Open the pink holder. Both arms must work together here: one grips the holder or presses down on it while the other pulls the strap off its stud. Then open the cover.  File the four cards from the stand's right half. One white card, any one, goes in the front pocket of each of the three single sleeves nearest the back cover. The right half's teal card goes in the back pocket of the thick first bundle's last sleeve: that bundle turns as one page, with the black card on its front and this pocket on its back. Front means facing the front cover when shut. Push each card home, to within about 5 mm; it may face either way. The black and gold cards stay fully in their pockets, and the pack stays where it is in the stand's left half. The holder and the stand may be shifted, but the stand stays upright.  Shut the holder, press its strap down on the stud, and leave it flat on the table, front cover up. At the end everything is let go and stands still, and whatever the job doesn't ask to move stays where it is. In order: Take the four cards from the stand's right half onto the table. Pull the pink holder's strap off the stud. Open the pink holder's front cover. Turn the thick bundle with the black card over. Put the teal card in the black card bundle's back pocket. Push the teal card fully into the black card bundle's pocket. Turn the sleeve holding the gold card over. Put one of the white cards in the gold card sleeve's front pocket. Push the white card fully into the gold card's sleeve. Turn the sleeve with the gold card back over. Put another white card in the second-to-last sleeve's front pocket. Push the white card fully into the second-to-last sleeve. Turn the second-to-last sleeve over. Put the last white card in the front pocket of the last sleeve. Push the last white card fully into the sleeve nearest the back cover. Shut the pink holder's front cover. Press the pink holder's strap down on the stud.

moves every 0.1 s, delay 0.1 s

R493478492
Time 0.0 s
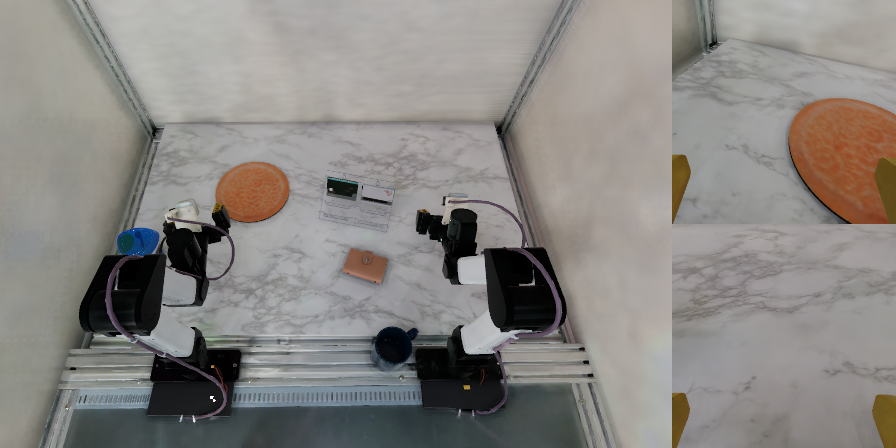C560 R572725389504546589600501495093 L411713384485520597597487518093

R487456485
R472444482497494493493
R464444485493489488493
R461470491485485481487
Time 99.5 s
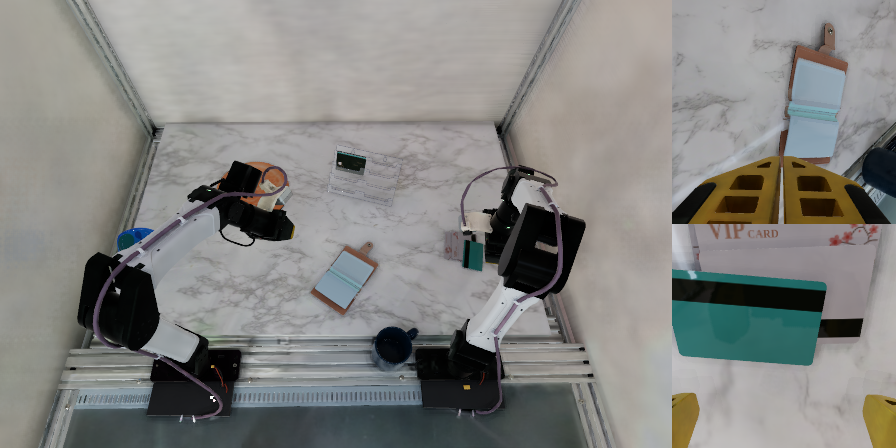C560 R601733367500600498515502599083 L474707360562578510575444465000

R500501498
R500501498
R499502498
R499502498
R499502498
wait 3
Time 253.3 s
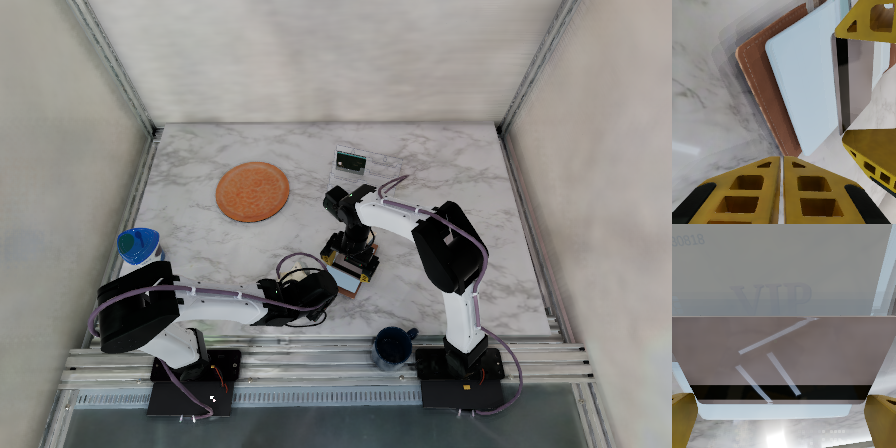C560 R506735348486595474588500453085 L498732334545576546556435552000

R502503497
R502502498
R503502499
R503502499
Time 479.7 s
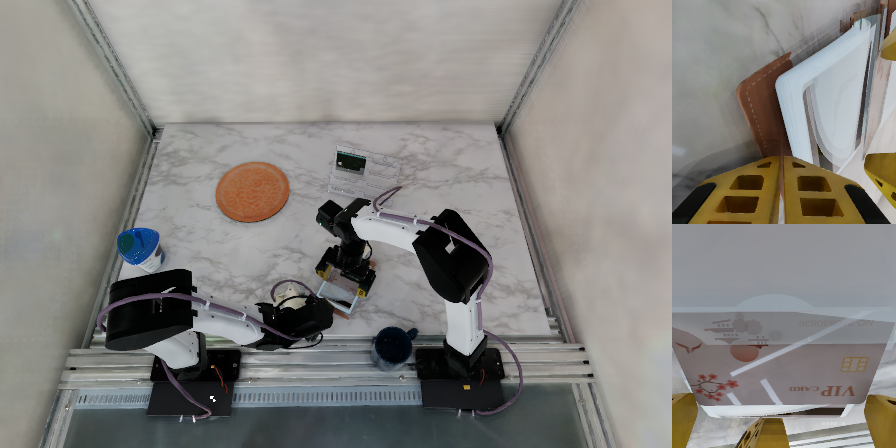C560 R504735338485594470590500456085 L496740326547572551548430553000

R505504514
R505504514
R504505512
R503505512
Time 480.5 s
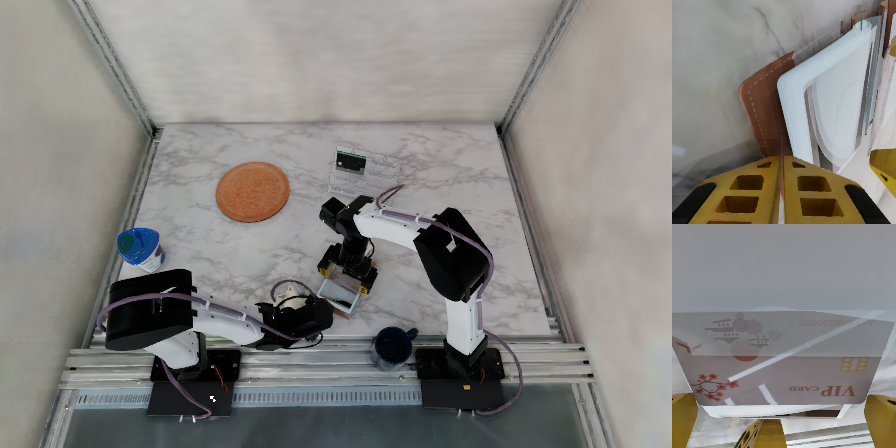C560 R505735340485594470590500456085 L496740326547572551548430553000

R501505507
R498503502
R497502500
R497502499
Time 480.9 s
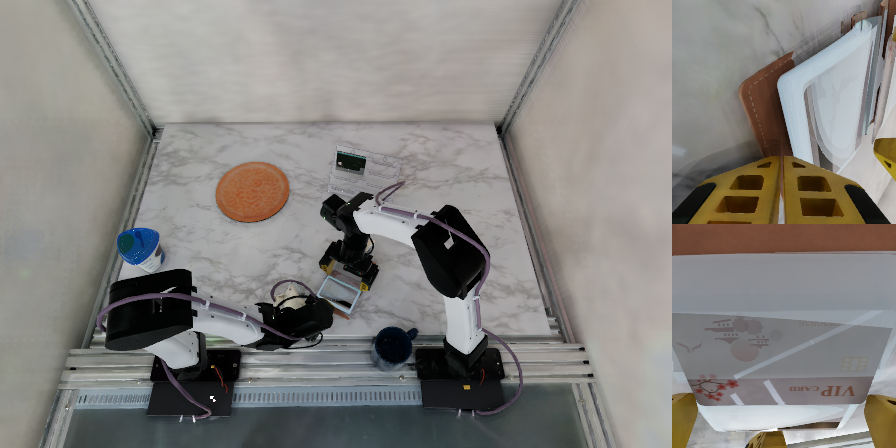C560 R506736342487595471589499455085 L496740326547572551548430553000

R498501499
R498501499
R498501500
R498501500
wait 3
R500501503
R501502505502500500500
R502503507
R502503509504500499500
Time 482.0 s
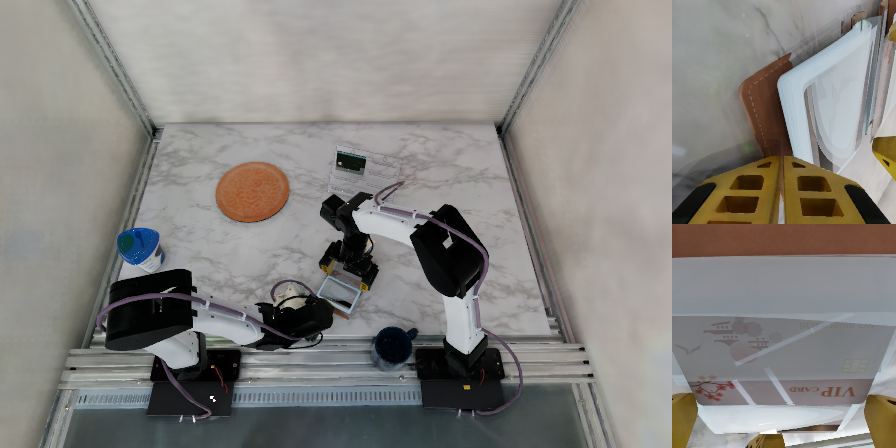C560 R506736342487595471590498456085 L496740326547572551548430553000

R503504511504500499500
R504503512505501499500
R504503513505501499500
R505503515506501499500
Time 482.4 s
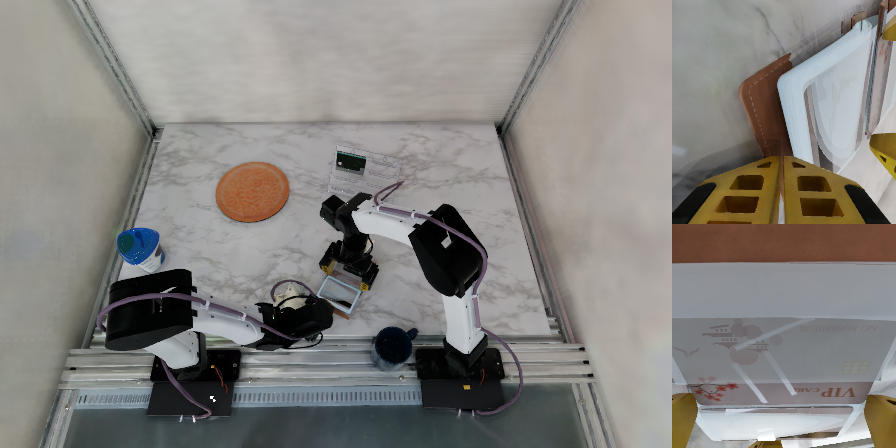C560 R506737342488595471590498456085 L496740326547572551548430553000

R505502515506501499500
R504501512505501499500
R503501509503501499500
R502500508503501500500
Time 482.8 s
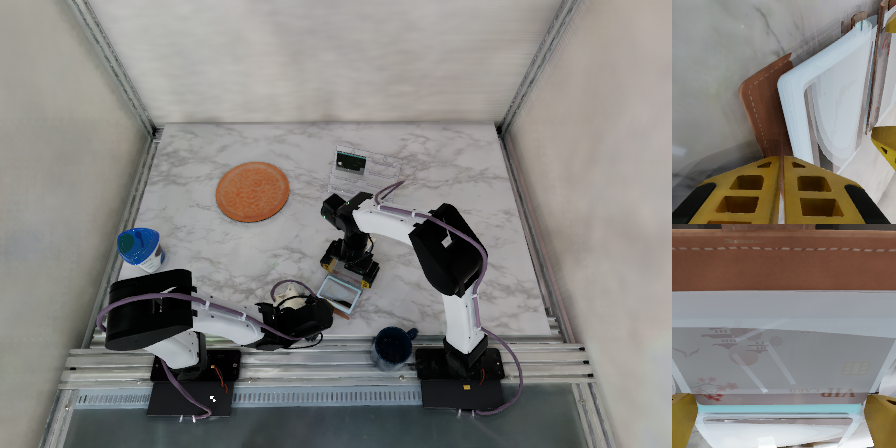C560 R507738344489596473590498456085 L496740326547572551548430553000

R502500508503501500500
R502500507503501500500
R502500507503501500500
R501500505
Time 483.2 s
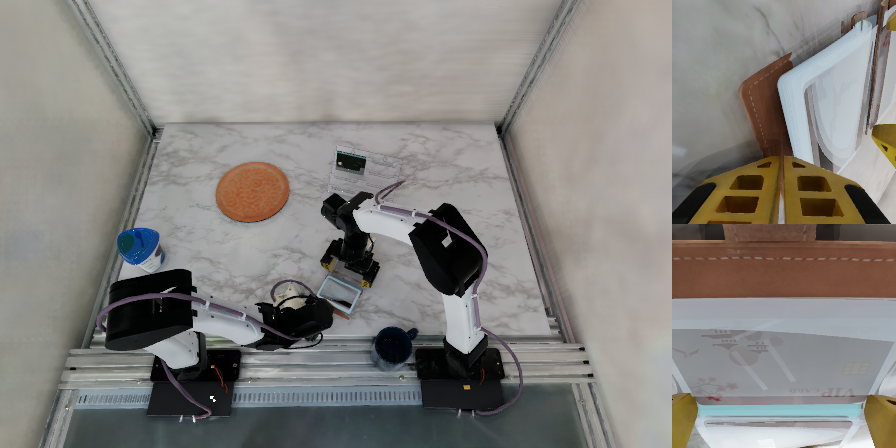C560 R507738345489596474590498456085 L496740326547572551548430553000

R501500504
R501499504
R501500504
R501500504
R501500504
R501500503
R501500503
R502499502
R502499501
R502499501
R502499501
R502499501
R502499501
R502499501
R502500500
R501500500
R501500499501500499514
hold
R500499498500500499506
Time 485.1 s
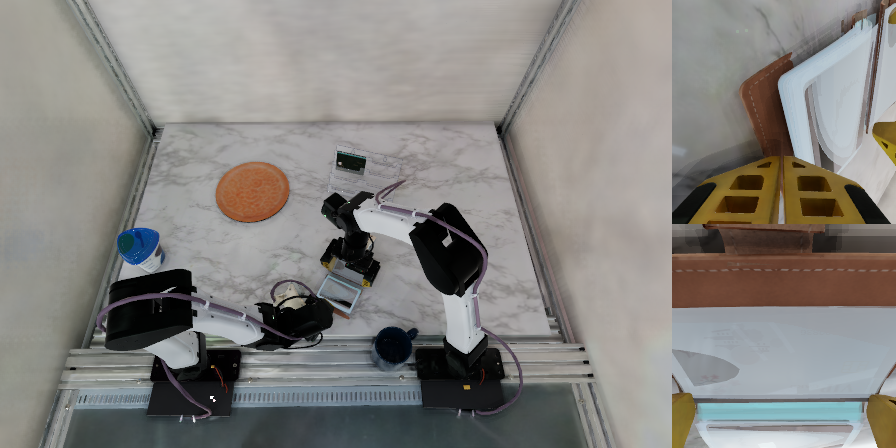C560 R507738347489597476590499456090 L496740326547572551548430553000

R497499492
R495492488499499500500
R494485487501498499500
R495483488502488500500
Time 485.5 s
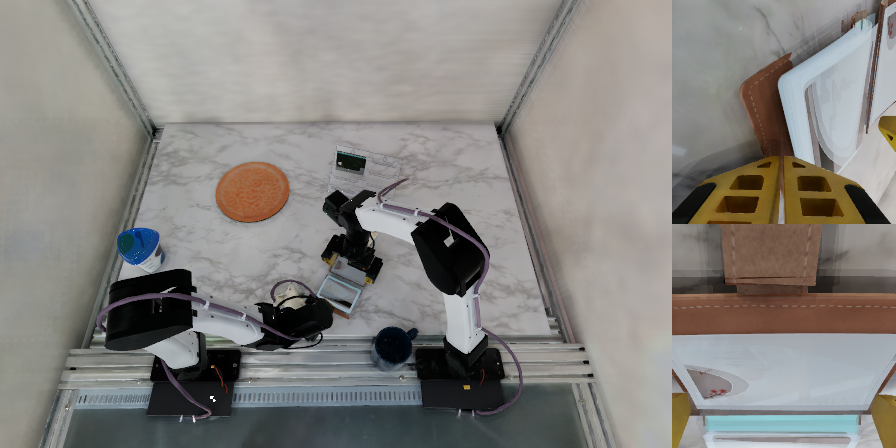C560 R509738349491598481589499455092 L496740326547572551548430553000

R494483486501477502500
R493485485500465503496
R492487484499457503500
R492486484499452503495
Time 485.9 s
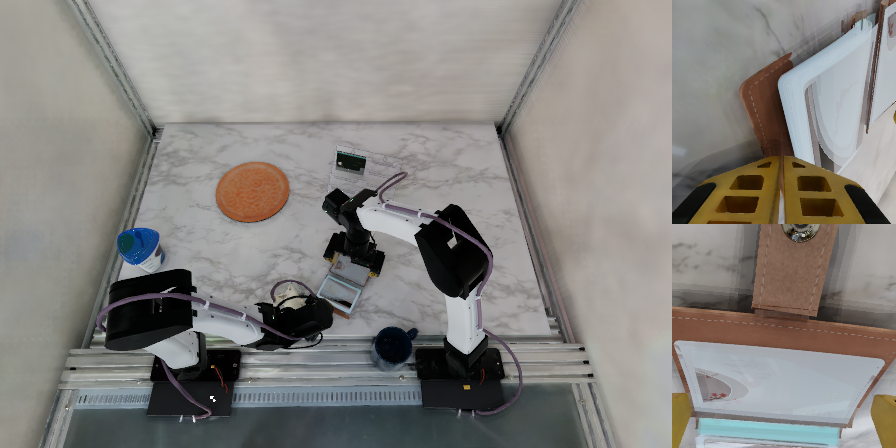C560 R510736352496599488596500471090 L496740326547572551548430553000

R493488484498450503500
R495490483498449503495
R495490484498448503500
R494490484498448503500
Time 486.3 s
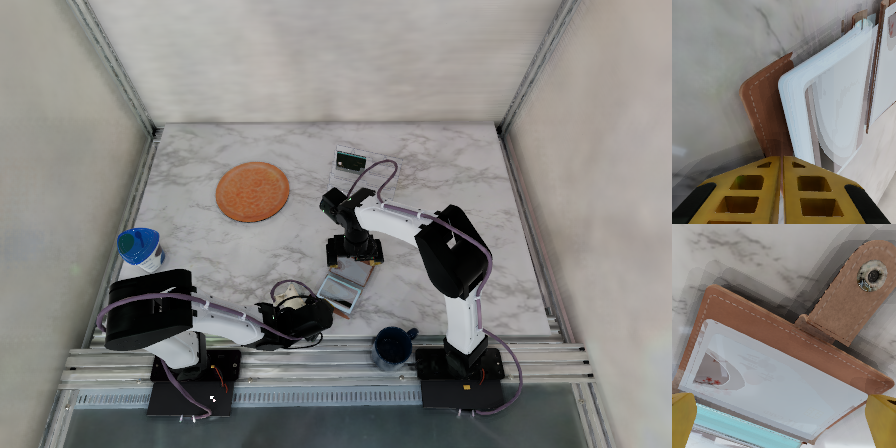C560 R511736354500600493599500513085 L496740326547572551548430553000

R493490484498447503500
R492489484499447503495
R492489485499447504495
R492491485499447504495
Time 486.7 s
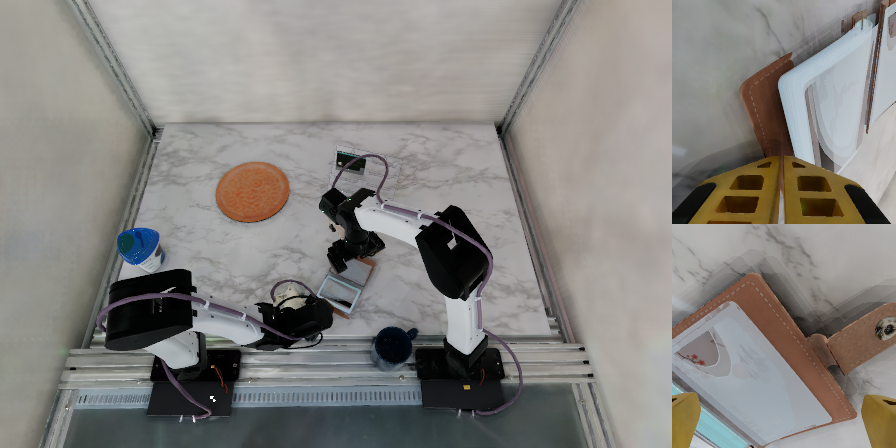C560 R513735356504600498583497555081 L496740326547572551548430553000

R492494485499447504500
R490496483497460504500
R487496483496473505500
R486496482495484505500
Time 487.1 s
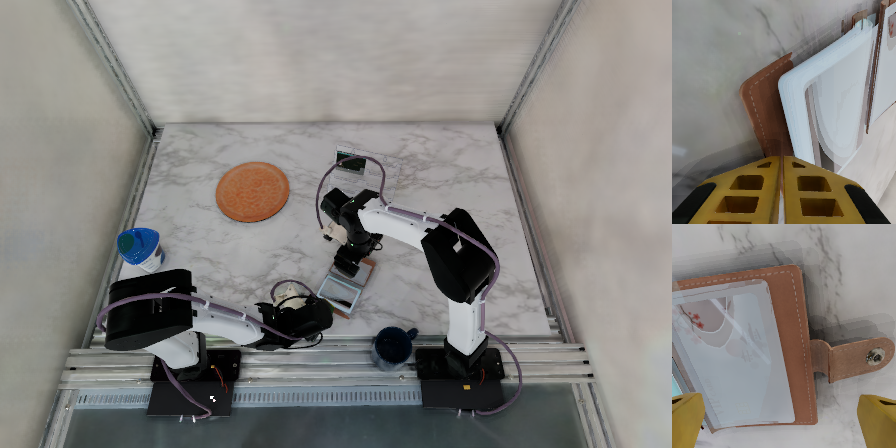C560 R515734357505600503555495584077 L496740326547572551548430553000

R486496481495489505500
R486497480494492505500
R486497480494494505500
R487497481494495505500
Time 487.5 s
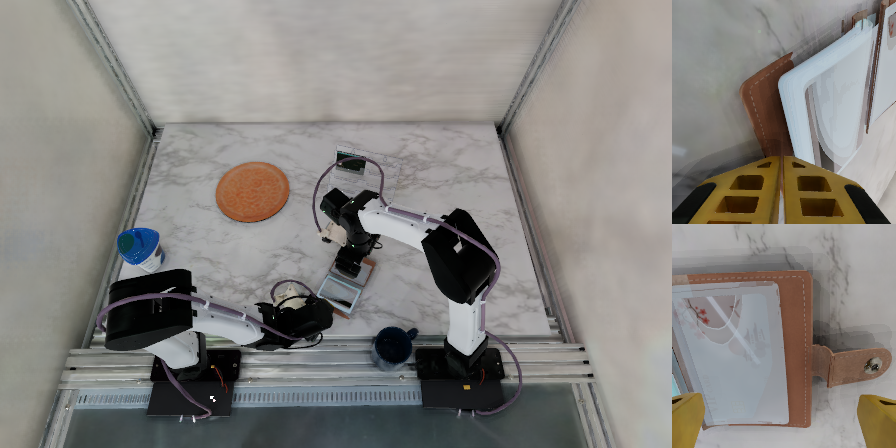C560 R514733356505600504547494588077 L496740326547572551548430553000

R491498484494497504500
R495499488495499503500
R498500492496500502500
R500501494497501500500
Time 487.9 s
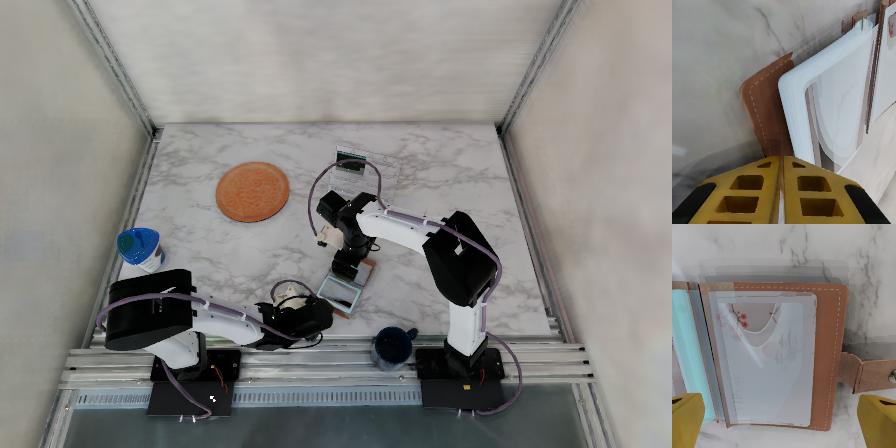C560 R511732353501600502544498590077 L496740326547572551548430553000

R501501496
R502500497
R502500499
hold
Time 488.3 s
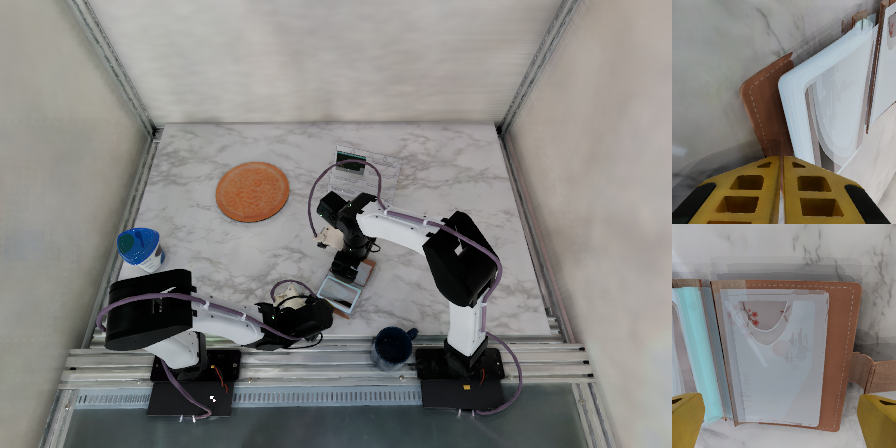C560 R511733352500600500544500590077 L496740326547572551548430553000

hold
hold
hold
hold
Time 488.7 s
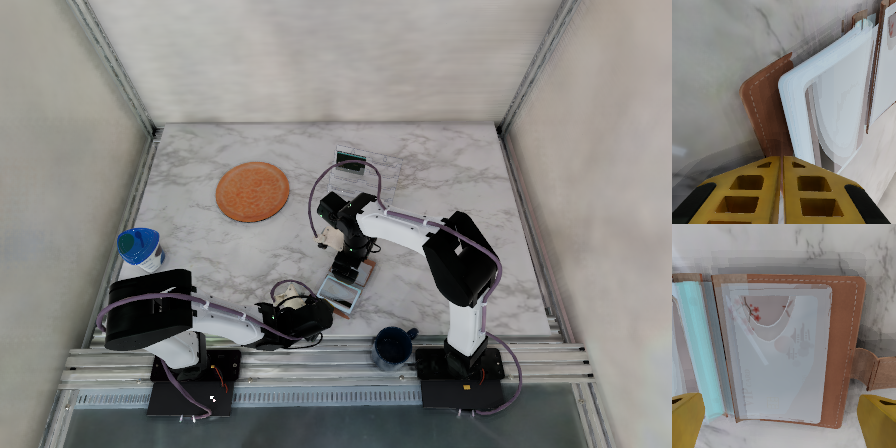C560 R511733352501600499544500590077 L496740326547572551548430553000

R500506502502500499500
R499510501503500499500
R499514501504500498500
R499514503505500499500
R498513507506501499500
R498514509506501500500
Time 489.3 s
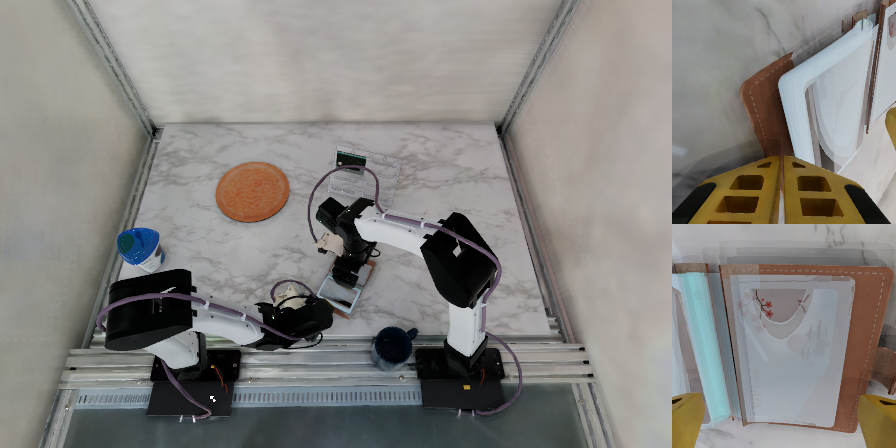C560 R512735350503600499544500590077 L496740326547572551548430553000

R497512509505501500500
R497513508504500500500
R497514508504500500500
R498514508503500500500
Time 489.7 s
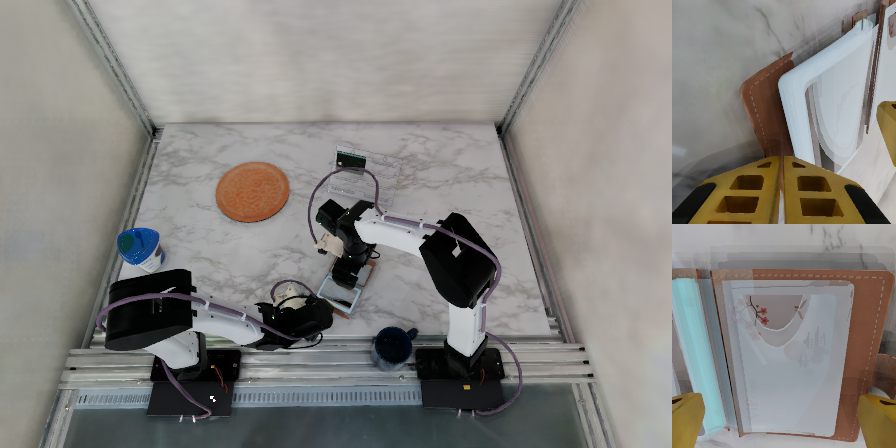C560 R511736350502600501544498590077 L496740326547572551548430553000

R499513507503500499500
R499512507
R500512506
R500512506
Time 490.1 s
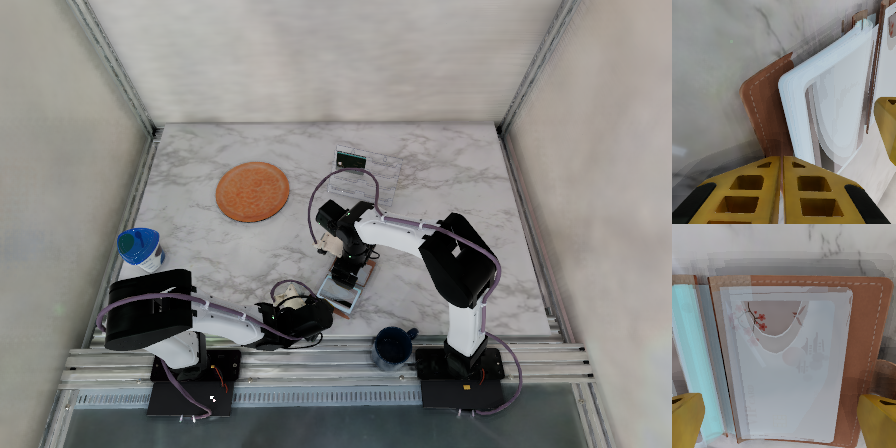C560 R511737350502600502544498590077 L496740326547572551548430553000

R500511505
R500510505
R500508503
R501506502
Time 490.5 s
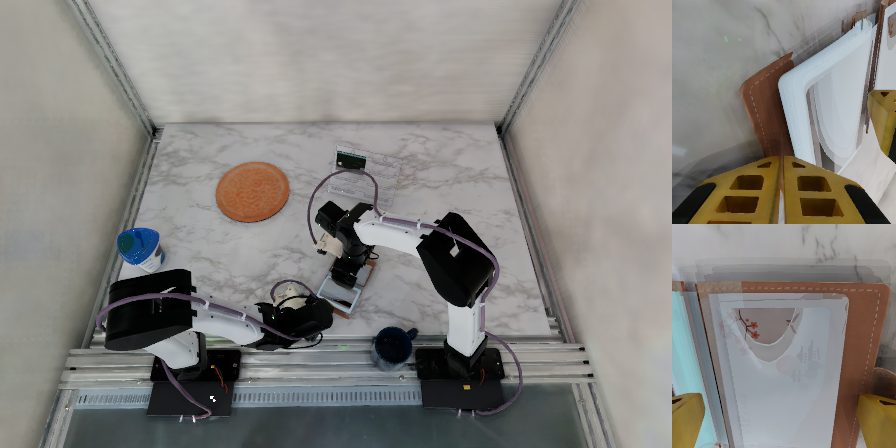C560 R511738351502600503544496590077 L496740326547572551548430553000

R501505501
R501505501
R501504501
R501504500
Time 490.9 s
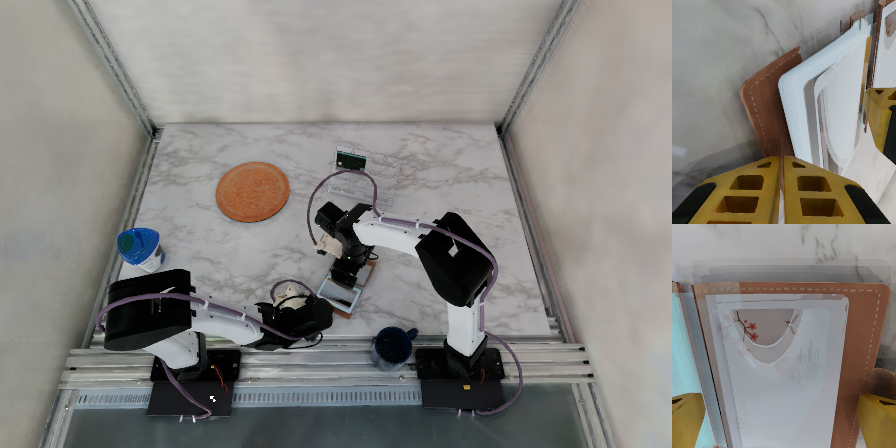C560 R511738351503600504544495590077 L496739326547572551548430553000

R501503500
R501503500
R501503500
R501503500
R500503500499500500495
R500502499499500500495
R499501497499500500495
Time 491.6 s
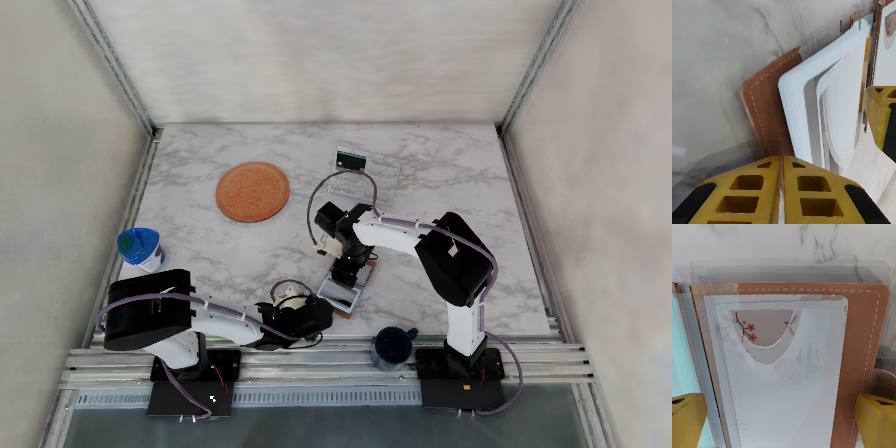C560 R511739352503600504544495590074 L496740326547572551548430553000

R499499496
R499500496
R500502497
R500502497
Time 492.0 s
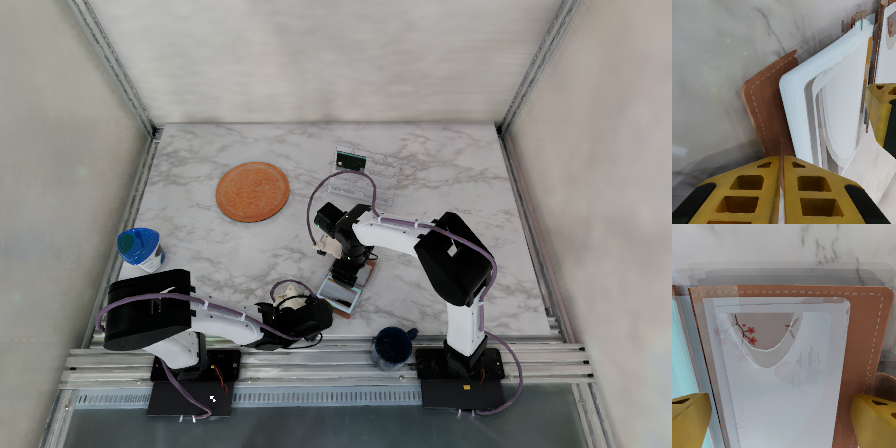C560 R511739352503600504544495590070 L496740326547572551549431553000

R500501497
R500501497
R500501497
R500501497
R500501497
R500501497
R500501497
R500501497499500500495
R500501497499500500495
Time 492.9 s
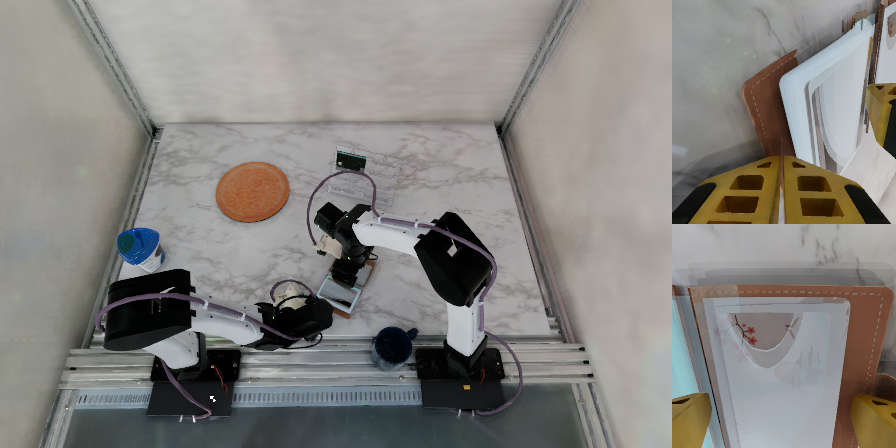C560 R511739351503600504544495590070 L496740326547572551549431553000

R501501498499500500495
R501501499499501500495
R501501500500500500495
R502501500500500500495
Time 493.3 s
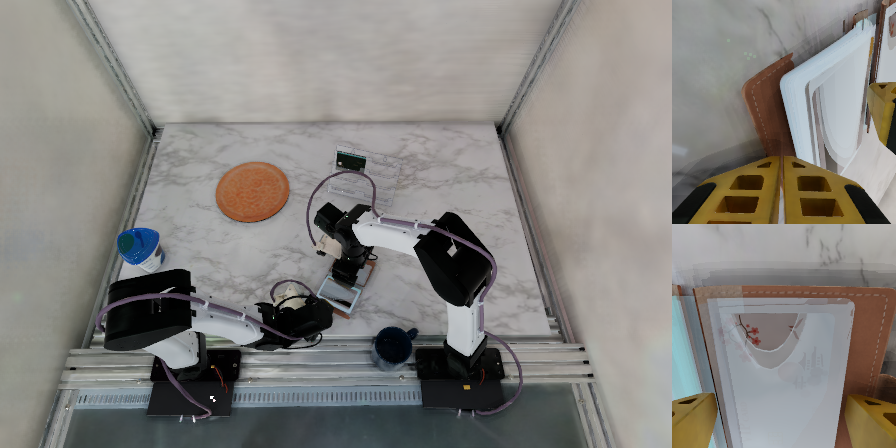C560 R511739351503600504544495590064 L496740326547572551549431553000

R502501500500500500495
R502501500500501500495
R502501500499500500495
R501501499499500500495
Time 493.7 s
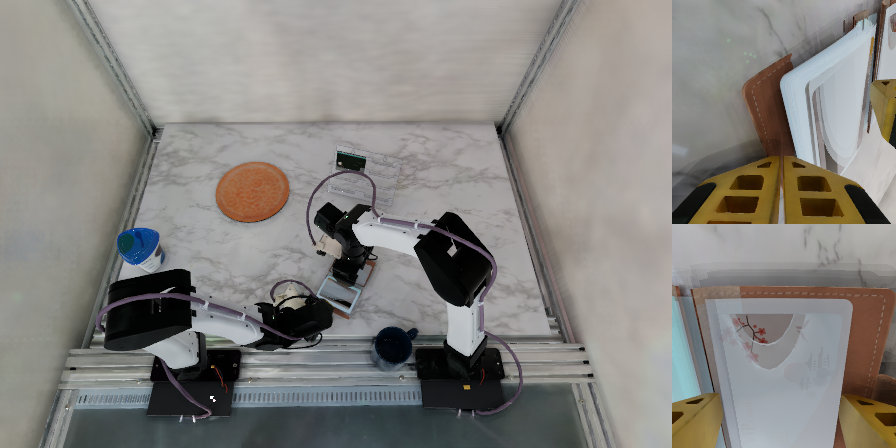C560 R511739352503600504544495590057 L496740326547572551549431553000

R501501498499500500495
R501501498499500500495
R501501498499500500495
R501501499499500500508
